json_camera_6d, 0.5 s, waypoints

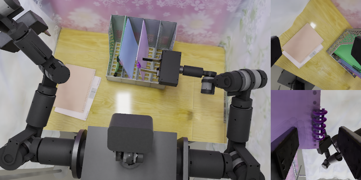R 42 -118 1057, -99 -15 4, -16 94 -29, 46. L -383 -197 906, 5 0 100, 81 -59 -4, 86. Camera 1239, 1 -30 -95
{"right": {"position": [0.042, -0.118, 1.057], "rotation": [-0.003, 0.294, 0.956, -0.158, 0.944, -0.291], "gripper": 0.046}, "left": {"position": [-0.383, -0.197, 0.906], "rotation": [-0.588, -0.808, 0.028, 0.807, -0.589, -0.040], "gripper": 0.086}}

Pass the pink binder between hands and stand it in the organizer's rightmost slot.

{"right": {"position": [0.042, -0.119, 1.056], "rotation": [-0.008, 0.290, 0.957, -0.165, 0.943, -0.287], "gripper": 0.065}, "left": {"position": [-0.383, -0.197, 0.906], "rotation": [-0.588, -0.808, 0.028, 0.807, -0.589, -0.040], "gripper": 0.086}}
